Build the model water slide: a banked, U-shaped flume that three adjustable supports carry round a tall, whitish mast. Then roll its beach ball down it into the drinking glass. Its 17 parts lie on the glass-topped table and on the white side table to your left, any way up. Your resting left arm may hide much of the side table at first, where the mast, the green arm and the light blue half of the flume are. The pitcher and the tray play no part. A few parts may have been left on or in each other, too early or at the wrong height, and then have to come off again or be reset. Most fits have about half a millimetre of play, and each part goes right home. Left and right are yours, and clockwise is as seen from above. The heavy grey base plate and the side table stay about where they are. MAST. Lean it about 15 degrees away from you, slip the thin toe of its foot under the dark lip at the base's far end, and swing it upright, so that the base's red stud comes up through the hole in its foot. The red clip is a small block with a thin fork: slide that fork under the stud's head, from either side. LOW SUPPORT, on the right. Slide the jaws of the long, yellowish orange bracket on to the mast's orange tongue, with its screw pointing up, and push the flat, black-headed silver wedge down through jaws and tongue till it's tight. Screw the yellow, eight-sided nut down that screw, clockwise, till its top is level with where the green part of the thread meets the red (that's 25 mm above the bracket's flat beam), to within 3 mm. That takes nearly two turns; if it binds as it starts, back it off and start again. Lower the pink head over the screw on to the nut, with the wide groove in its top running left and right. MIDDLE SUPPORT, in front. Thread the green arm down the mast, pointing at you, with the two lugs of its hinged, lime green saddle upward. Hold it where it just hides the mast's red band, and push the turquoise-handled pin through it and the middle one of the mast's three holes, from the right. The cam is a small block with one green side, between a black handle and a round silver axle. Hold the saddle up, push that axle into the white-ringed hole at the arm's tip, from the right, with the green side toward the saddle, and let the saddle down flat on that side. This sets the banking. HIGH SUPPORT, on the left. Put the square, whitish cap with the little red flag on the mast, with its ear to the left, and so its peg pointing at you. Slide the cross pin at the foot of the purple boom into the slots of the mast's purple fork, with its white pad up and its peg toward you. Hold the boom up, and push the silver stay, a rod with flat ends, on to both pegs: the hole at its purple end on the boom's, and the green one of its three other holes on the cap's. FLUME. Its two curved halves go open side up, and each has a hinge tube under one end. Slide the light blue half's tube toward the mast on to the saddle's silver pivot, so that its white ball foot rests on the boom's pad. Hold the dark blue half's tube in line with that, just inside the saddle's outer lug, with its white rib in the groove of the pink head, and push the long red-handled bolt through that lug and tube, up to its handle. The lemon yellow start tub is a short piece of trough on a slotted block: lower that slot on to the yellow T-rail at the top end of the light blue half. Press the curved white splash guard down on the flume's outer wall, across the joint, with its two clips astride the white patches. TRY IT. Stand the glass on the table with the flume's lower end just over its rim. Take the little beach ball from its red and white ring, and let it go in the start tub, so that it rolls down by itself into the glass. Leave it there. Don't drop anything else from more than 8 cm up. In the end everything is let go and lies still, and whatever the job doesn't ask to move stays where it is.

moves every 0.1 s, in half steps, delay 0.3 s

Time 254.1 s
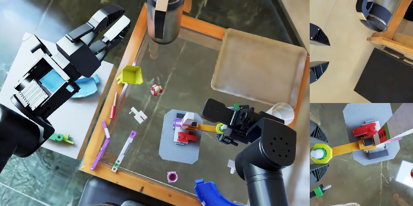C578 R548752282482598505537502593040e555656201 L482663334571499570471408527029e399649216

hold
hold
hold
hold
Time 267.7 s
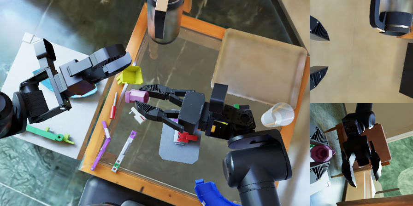C578 R488692296405508531532528590029e555656196 L483681317590483539482402498047e393646232

R523506515492510520490 L503528480513514504500
R514504509497506511490e513496511 L501516488508508503500
R511504508496506506490e519496511 L500512491507506501500
R514510502496502506490 L501514488507508501500
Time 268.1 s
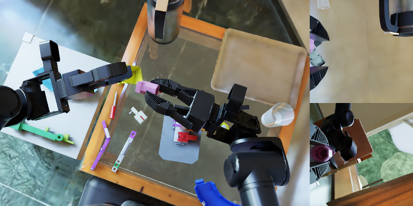C578 R494692300409493541535540585029e555656199 L484688310595481524484402486047e394646239

R514510502496504506490 L502514490505506502500
R510504506497504508490 L502512490507506501500
R510502506497504508490e510498511 L502512490508506503500
R510504506497504508490e514496511 L503512492506506504500
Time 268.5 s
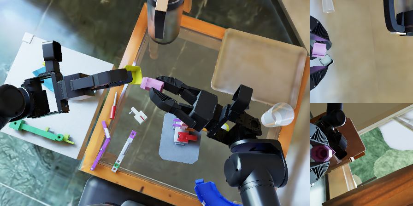C578 R497692302411487545535545582029e556656201 L484691308597481517484403482047e395647242

R512510501496502505490 L500512491505506502500
R508508498 L499508494
R505506497
R505504497
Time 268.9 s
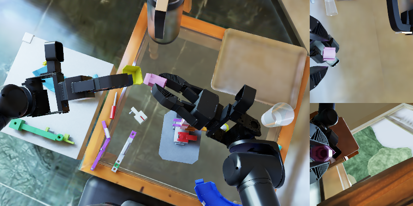C578 R499691304414482548535548580029e556656203 L484693306598482512485404478047e396647243

R505504497
R505504497
R505504497
R505504497
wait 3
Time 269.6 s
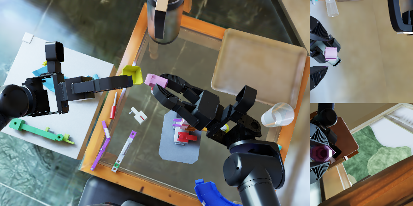C578 R499692304414482548535550580029e556656203 L484694305598482511485404477047e396647244

hold
L517496502
L531494504
L536490504
L521492502
L517494502
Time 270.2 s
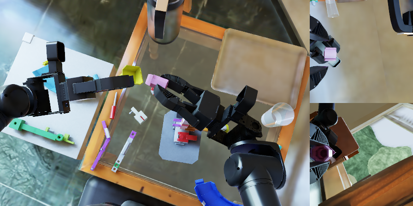C578 R499692304414482548535549580029e556656203 L486694305598483511486404477047e397647244

L520496503
L520494503
L512494501
L510496502
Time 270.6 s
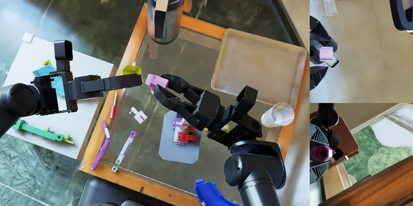C578 R500692304414482548535549580029e556656203 L490693306598482511485404477047e398648244

L514496502
L517496502
L514494502
L508496503499498498460
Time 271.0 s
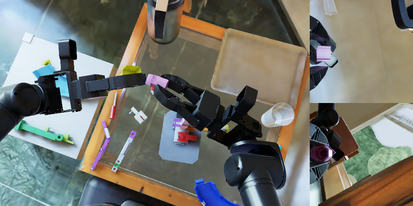C578 R500692304414482548535549580029e556656203 L493693306598482511485404477047e400649244

L504496503499498498460
L501498502499500498462
L501498502499500498469
L501498502500500500469
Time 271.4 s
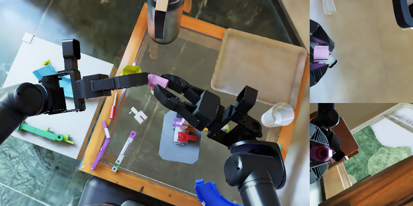C578 R500692304414482548535549580029e556656203 L495692306598482512485404477034e401649244

L501498502500500500469
hold
hold
hold
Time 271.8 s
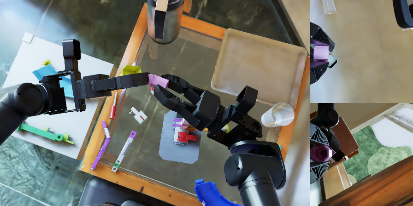C578 R500692304414482548535549580029e556656203 L495692306598482511485404477031e401649244

hold
R498500501500500500517
R498500501500500500517
R498500501500500500515
R498500501500500500507
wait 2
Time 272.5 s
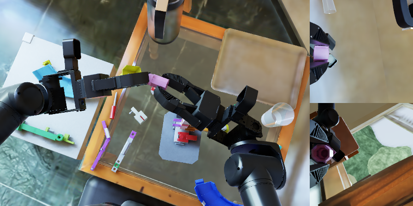C578 R500692304414482548535549580041e556656203 L495692306598482512485404477031e401649244

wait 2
R522502486
R547508474
R543510478
R538506492497496499486
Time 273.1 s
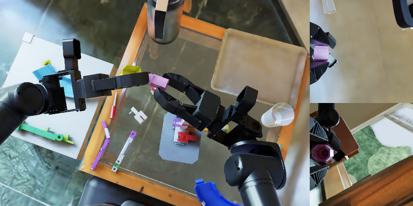C578 R500692303414482548535549580045e557655203 L495692306598482512485404477031e401649244

R542500494494492501486
R551502499493492499490
R531500500497494499500e530490514
R523498506496494500500e527488522
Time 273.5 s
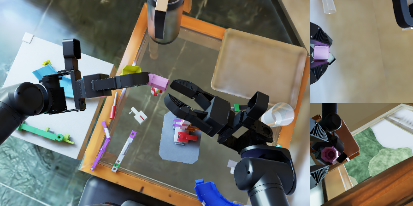C578 R507694300413482546532551580039e560655201 L495692306598482511485404477031e401649244

R521502505493490499500
R522498507496490500500
R520498508496492500500
R519498506496494500500
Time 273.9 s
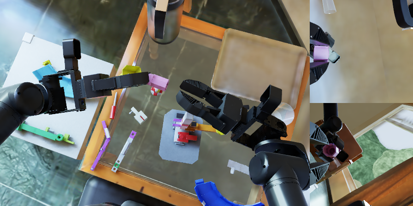C578 R513694300411484542528554579032e566653204 L495692306598482511485404477031e401649244

R521498505496494500500
R520500503496494500500
R516498505496496500500
R510500502
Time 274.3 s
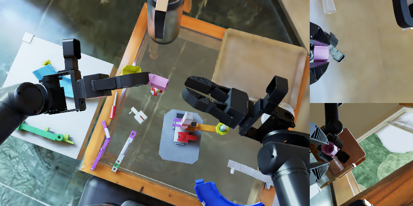C578 R516693302409485538523557579032e568651209 L495692306598482511485404477031e401649244

R508500498
R505500497
R505500497
R505500497
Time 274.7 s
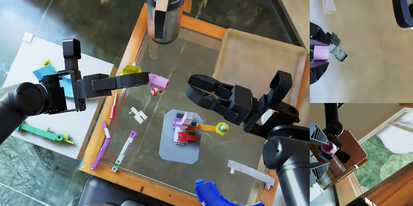C578 R517693303408486536521559578032e569650211 L495692306598482511485404477031e401649244

R505500497
hold
hold
R501502502e500500500
R499508507496504497500e496502497
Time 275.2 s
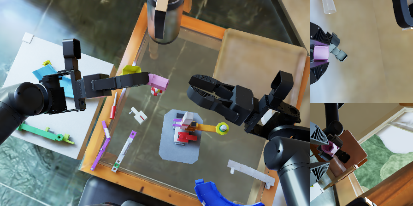C578 R518693302408486536521559578032e569650211 L495692306598482511485404477031e401649244

R496516518493510495500e493506490
R492524524490516494500e487508484
R491532530487522493500e481512481
R493540530484526490500e476514474
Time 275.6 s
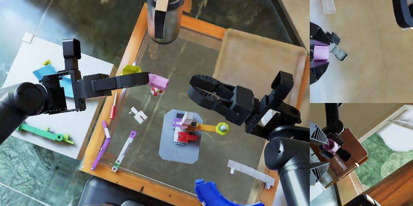C578 R519695303408488538524560576032e569651210 L495692306598482511485404477031e401649244

R503548532480528488500e474514471
R514554531477532485500e472514467
R527564527475536482500e470514464
R540572516474538480500e468512460
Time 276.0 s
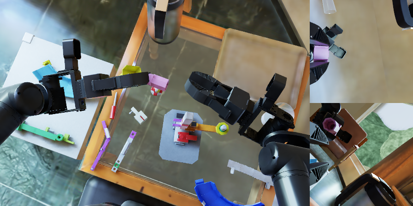C578 R519703309416501554541566563032e566653206 L495692306598482511485404477031e401649244

R555578503472540476500e467512458
R572582488468542474500e465510455
R587584473467542472500e464508456
R599584456467542470500e464506456
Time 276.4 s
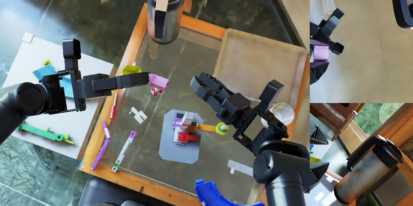C578 R527719313435526571565567535032e560655198 L495692306598482511485404477031e401649244

R608580435464542469500e465502455
R614574416464540469500e465500455
R615562405466538468500e467498458
R612552395467536470500e468498460
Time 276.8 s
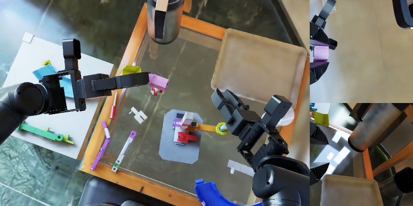C578 R547738306468557576585553496032e554656189 L495692306598482511485404477031e401649244

R603540391467534472500e470496464
R594530391468530474500e475496468
R578518399473524478500e477496473
R562510414479520481500e482496478
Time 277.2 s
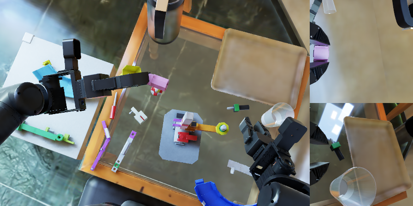C578 R572751285503579561589526462032e548656180 L495692306598482511485404477031e401649244

R543506435484514486500e485496483
R521504462492508493500e489498492
R507500487e492500497
hold
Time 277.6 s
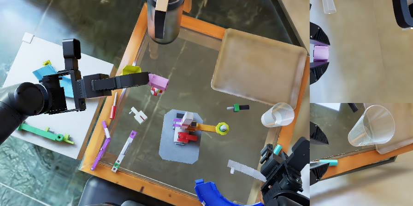C578 R589755265525587543584503445032e545655175 L495692306598482511485404477031e401649244

R496500502
R495500503
R496500502
hold
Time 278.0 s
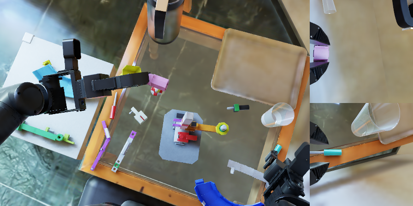C578 R591755261528587541582500443032e544655174 L495692306598482511485404477031e401649244

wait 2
L520508494512504510490
L537516490523510518490
L547516487526514520490
L547516487527514522490
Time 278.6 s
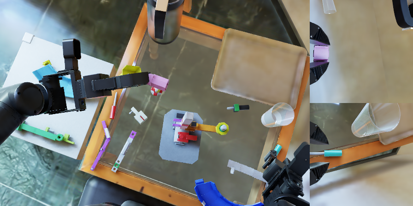C578 R590755261528587541582500443032e543655174 L496693306598483511486404476031e401649245

L547516487528514519490
L545516488528514519490
L545516488527514522490
L547514487527514522490
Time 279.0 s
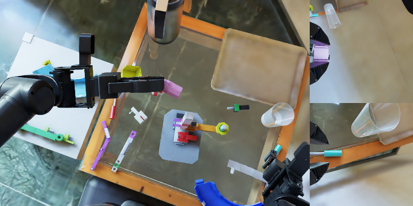C578 R590755261528587541582500443032e543655174 L504697304600498500498409458031e402649247

L545516488528514519490
L545518486528514519490
L545518483526516520490
L545516483526516520490
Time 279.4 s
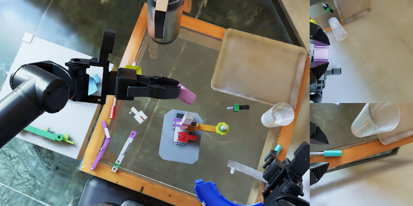C578 R590755262528587541582500443032e543655174 L514701301598515492507420440031e404649251

L544518484526516520490
L544520480526518520490
L541520479524518521490
L540520477524518521490
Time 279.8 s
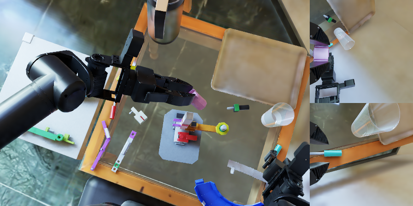C578 R590755262528587541582500443032e543655174 L522706298594533486511435425031e408649255

L538522478524518521490e534502518
L538522478524520521490e539502518
L538520478524518521490
L536522479524518521490
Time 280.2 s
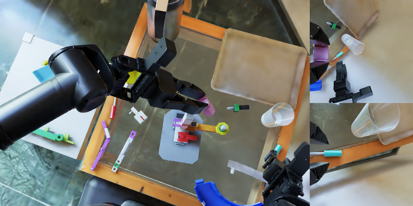C578 R590755262528587541582500443032e543655174 L530711294585550483510452413031e413649260

L537524476524520521490
L536524477524520521490
L534524478524520521490
L535526480525520523490
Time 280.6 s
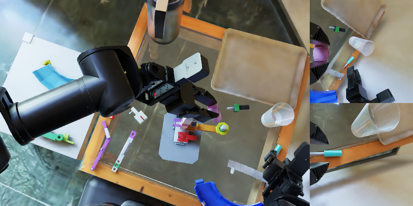C578 R590755262528587541582500443032e543655174 L537717290573566483505470405031e422649264

L531524482522518520490
L526520484518514518490
L517520489514510515490
L512510492509506509490
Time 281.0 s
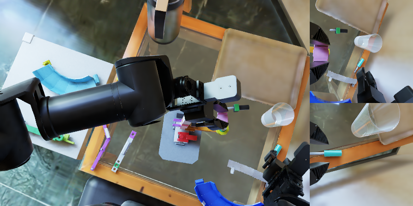C578 R590755262528587541582500443032e543655174 L546722285558580487493489401031e434648269

L502512499505504504490
L499516503504502503490
L500518500504502503490
L504516498e511494508
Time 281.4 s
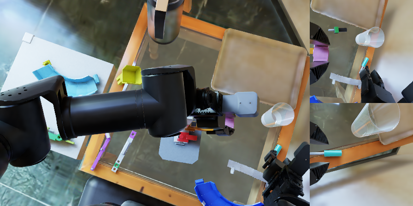C578 R590755262528587541582500443032e543655174 L548725283552585490488495401031e441647270

L502516499502502504490e512492510
L501516502505502504490
L502512499
L498506501
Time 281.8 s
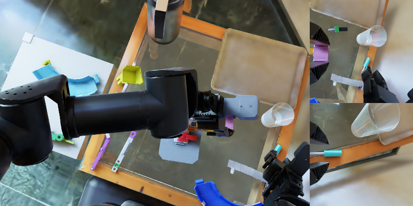C578 R590755262528587541582500443032e543655174 L549728283551586490487496401031e442646270

L496504502
hold
hold
hold
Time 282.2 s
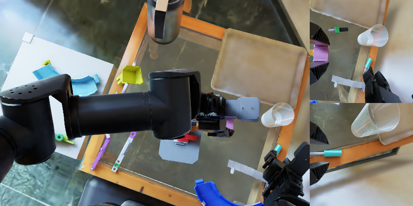C578 R590755262528587541582500443032e543655174 L549729283550586491487498401031e444646271

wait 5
L500504500
L502510499498500496490
L502510499
L497510499
L500508500
L501508497
L503506496
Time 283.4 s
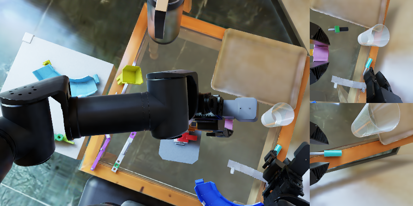C578 R590755262528587541582500443032e543655174 L549731283551586491487498401031e443646270

L503506496
L503506496
L503506496e505494509
L504502498e503494510
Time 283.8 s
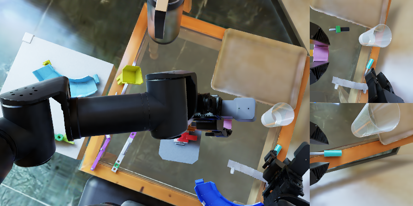C578 R590755262528587541582500443032e543655174 L549733283551586491487498401031e444646270

hold
hold
hold
hold
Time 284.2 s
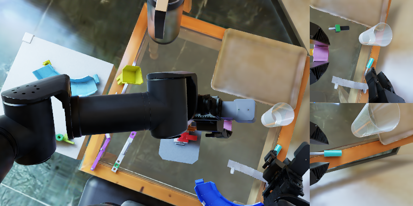C578 R590755262528587541582500443032e543655174 L549734283551586491487497401031e444646271

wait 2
L500506500501500502490
L500512500500500504490
L503512496
L504510498
L502510499
L503508496
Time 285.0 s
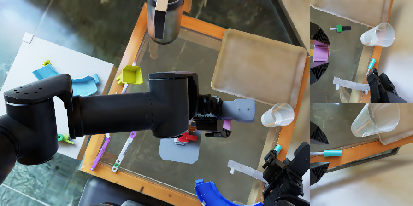C578 R590755262528587541582500443032e543655174 L549736283549586491487497401031e445646271

L502508495
L500508496
L499510498e505494506
L501508497e506494508
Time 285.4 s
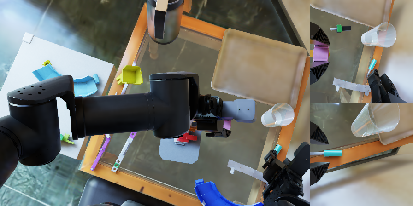C578 R590755262528587541582500443032e543655174 L549737283549586491487497401031e446646270

L498504501
hold
hold
hold
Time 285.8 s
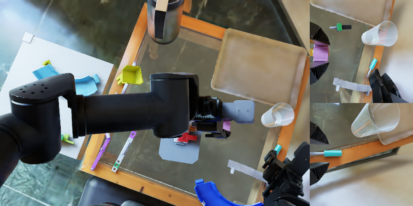C578 R590755262528587541582500443032e543655174 L549739283549586491486497401031e447645271

L500502500501500502517
L500502500501500502517
L500502500500500500515
L502498499500500500506
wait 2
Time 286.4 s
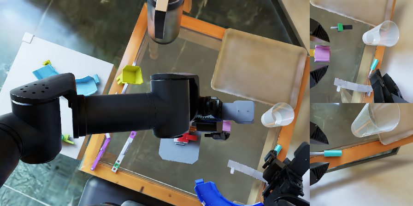C578 R590755262528587541582500443032e543655174 L549739283549587491487497401043e447645271

hold
hold
L489474501
L475452504
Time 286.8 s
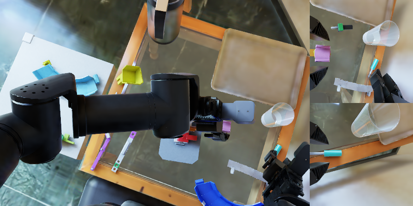C578 R590755262528587541582500443032e543655174 L549739283549587491487497401047e447645271

L486442530506502499486
L503442546512506501486
L515458546513506500490
L515480537512506501500
L513494525508506503500
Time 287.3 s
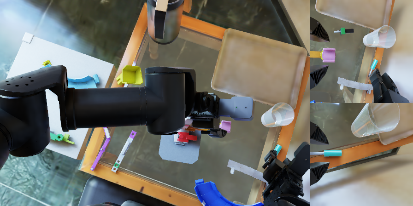C578 R590755262528587541582500443032e543655174 L546730286548587493485500401040e442643274

L514492522507504501500
L509494518507502501500
L507496514
L506498512504502503500
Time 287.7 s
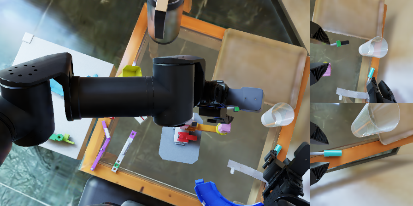C578 R590755262528587541582500443032e543655174 L549726293548588497481507402034e445640278

L505498513505502502500
L506496512
L505498511503502501500
L504498507
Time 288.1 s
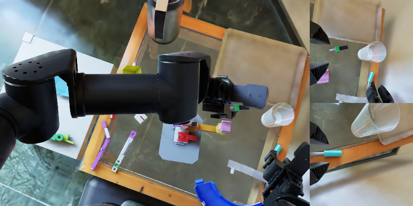C578 R590755262528587541582500443032e543655174 L551724296547588500480510402034e447639279

hold
hold
hold
hold
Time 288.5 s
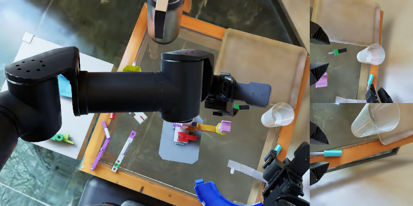C578 R590755262528587541582500443032e543655174 L552724297547588501479512403034e448638280

L504500498499500498500e499502498
L513498491495496491500e494508492
L526496480491488482500e487516484
L536492477487480475500e481524476
L541486479484474468500e476530467
L540478491480464461500e470536459
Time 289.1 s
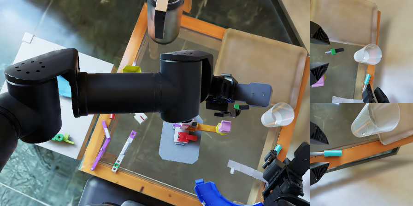C578 R590755262528587541582500443032e543655174 L554723296551586500482511402034e448639278

L526476511477452460500e464538451
L508476537474440459500e461538446
L479482565474428462500e455538440
L437500591472416467500e452536433
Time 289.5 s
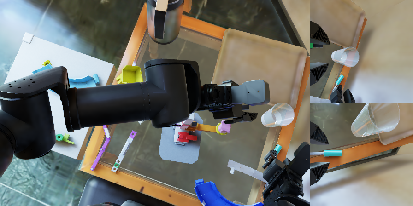C578 R590755262528587541582500443032e543655174 L563719294571570505506501400034e443645272

L389520609470408473500e449532427
L336548614468400482500e445526425
L281578604466392491500e445520423
L236600573463390499500e444514421
